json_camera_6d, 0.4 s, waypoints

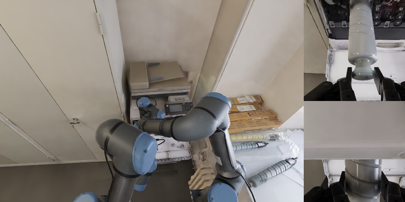R -48 219 1138, 1 69 72, 99 -8 6, 49. L -33 321 1027, -7 -2 100, 99 -8 7, 35. Camera 983, 0 -69 -72
{"right": {"position": [-0.048, 0.219, 1.138], "rotation": [-0.103, -0.717, 0.689, 0.995, -0.081, 0.065], "gripper": 0.049}, "left": {"position": [-0.033, 0.321, 1.027], "rotation": [-0.076, -0.997, -0.023, 0.994, -0.077, 0.071], "gripper": 0.035}}

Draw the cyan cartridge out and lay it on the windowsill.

{"right": {"position": [-0.049, 0.218, 1.137], "rotation": [-0.103, -0.717, 0.689, 0.995, -0.081, 0.064], "gripper": 0.009}, "left": {"position": [-0.033, 0.321, 1.027], "rotation": [-0.076, -0.997, -0.023, 0.994, -0.077, 0.072], "gripper": 0.000}}
